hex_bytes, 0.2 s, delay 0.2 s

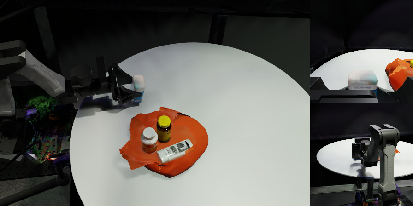R -53 1097 857, 98 -3 18, 18 1 -98, 56. Camera 1172, 1 81 59, 100 -1 0

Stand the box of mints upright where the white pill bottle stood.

79E8098038008247FBCA0
